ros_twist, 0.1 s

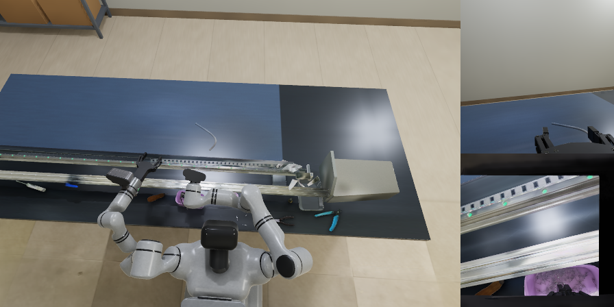R 311 178 79, 26 19 -95, -19 -95 -24, 4. L 427 337 269, 93 -23 -27, -24 -97 2, 66. Camera -95 -34 1325, 47 2 -88, 5 -100 0

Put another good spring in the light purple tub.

right_twist: {linear: {x: 0.017, y: 0.041, z: -0.107}, angular: {x: 0.00, y: -0.01, z: 0.03}}
right_gripper: {position: 0.000}
left_twist: {linear: {x: 0.000, y: 0.000, z: 0.000}, angular: {x: 0.00, y: 0.00, z: 0.00}}
left_gripper: {position: 0.066}
